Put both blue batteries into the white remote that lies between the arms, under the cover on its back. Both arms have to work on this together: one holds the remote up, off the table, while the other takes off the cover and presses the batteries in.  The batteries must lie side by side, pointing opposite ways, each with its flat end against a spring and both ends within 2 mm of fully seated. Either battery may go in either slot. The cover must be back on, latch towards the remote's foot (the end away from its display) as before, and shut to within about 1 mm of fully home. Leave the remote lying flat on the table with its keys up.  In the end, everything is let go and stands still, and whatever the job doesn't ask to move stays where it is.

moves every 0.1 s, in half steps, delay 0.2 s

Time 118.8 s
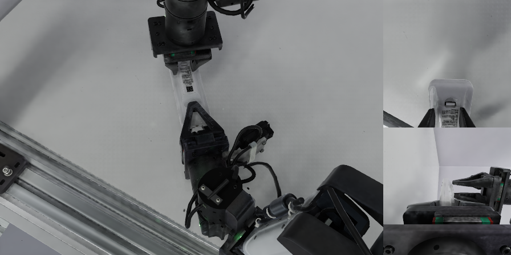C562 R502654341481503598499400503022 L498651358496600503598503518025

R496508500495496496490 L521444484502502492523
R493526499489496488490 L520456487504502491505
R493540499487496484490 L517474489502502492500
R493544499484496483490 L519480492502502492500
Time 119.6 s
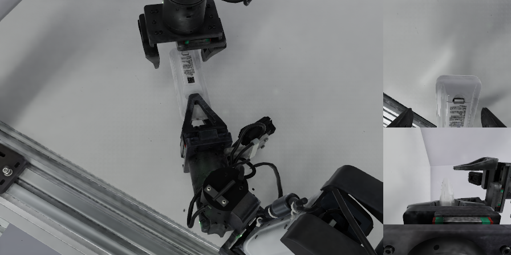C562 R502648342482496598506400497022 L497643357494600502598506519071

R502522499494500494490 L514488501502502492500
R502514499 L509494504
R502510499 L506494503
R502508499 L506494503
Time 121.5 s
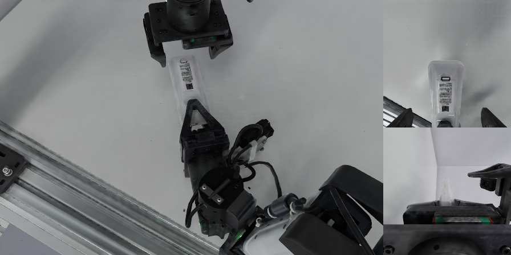C562 R502652341481502598500400502022 L499641356498600503598501518071

hold
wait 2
R500502500508500455490
R500502500515502410490
R500502500524502371490
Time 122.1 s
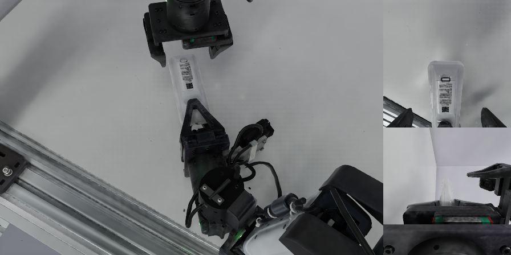C562 R502652341481501598501400502022 L499641356499600503598501518071

R500502500528502349490
R501502502529500339490
R501502502531500334490
R501502502530500332490
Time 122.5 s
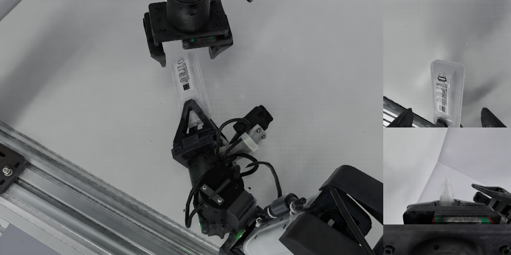C562 R502652341481501598450414491022 L499641356499600503598501518071

R500502500532502331490
R500502500532502331490
R500502500532502331490
R501502502532500331490
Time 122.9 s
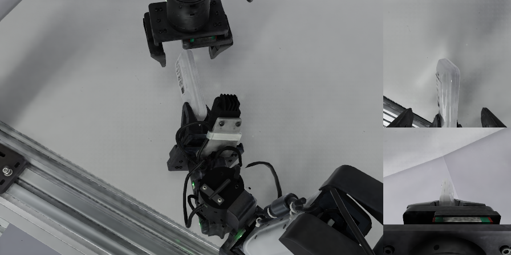C562 R502652341481501598405474482022 L499641356499600503598501518071

R500502500532500331490
R501502502532500331490
R500502500532500331490
R500502500532502331490
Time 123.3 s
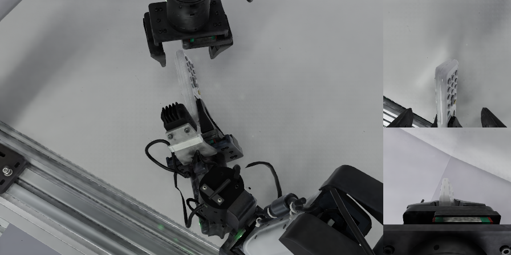C562 R502652341481501598415551483022 L499641356499600503598501518071

R499502498532502331490
R500502500522500377490
R501502502514500420490
R501502502508500460490
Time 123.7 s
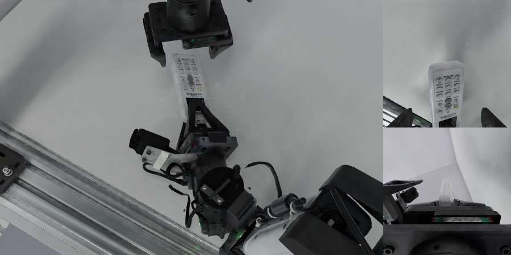C562 R502652341481501598475597494022 L499641356499600503598501518071

R500502500502500478490
R500502500501500488490
hold
hold
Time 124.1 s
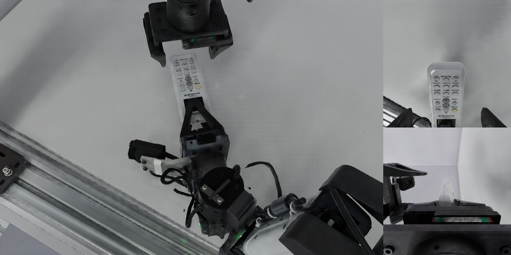C562 R502652341481501598499600499022 L499641356499600503598501518071

hold
hold
L499520494496498500500
L499536489493498499500
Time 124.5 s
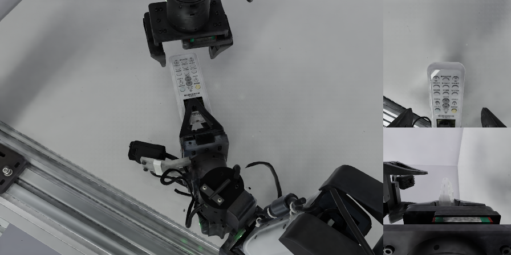C562 R502652341481501598502600499022 L499641356499600503598501518071

L500546487490498498500
L507534487491498496500
L515524490494498492500
L516522491495498491500
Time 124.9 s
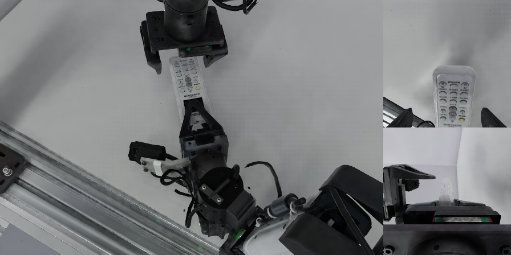C562 R502653341481502598503600499022 L497646355495600502598505518071

L511526492494498494500
L510524493494498494500
L512520493496498493500
L511518492494498494500
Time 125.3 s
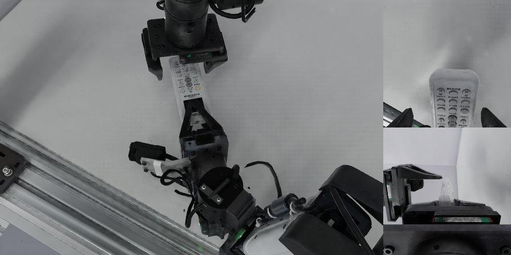C562 R502653341481502598503600498022 L498649355496600501598504518071

L510518493494498494493
L510518493494498494493
L510516493495498496495
L510510493495498496500
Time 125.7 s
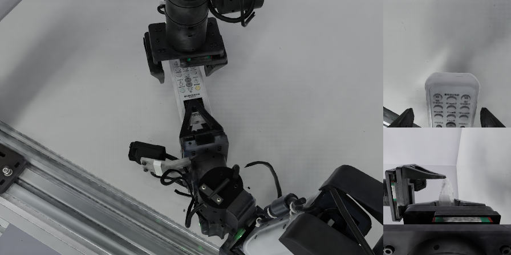C562 R502653341481502598502600498022 L498651355496600501598503518068

L510506493495498496500
L508506494495498496500
L508506494495498496500
L506506494
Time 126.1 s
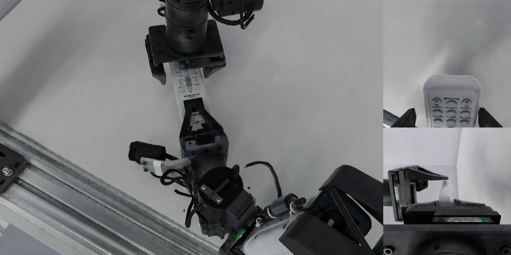C562 R502653341481502598502600498022 L498652355497600501598503518065

L503506494
L503502496
hold
hold
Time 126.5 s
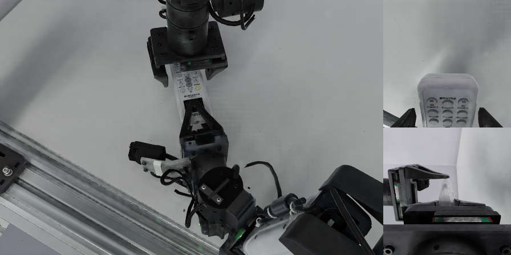C562 R502653341481502598502600498022 L499653354499600499598501518065

hold
hold
L498500501500498500471
L498500501500500500471
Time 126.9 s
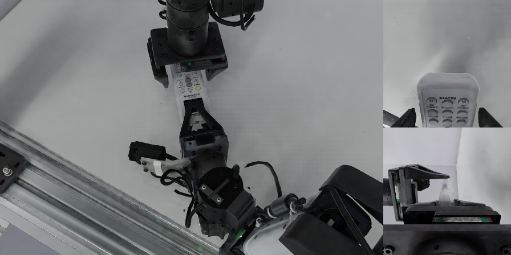C562 R502653341481502598502600498022 L499653354499600499598501518065

L498500501500500500482
L497500499500500500488
L497500499500500500488
L497500499500500500488
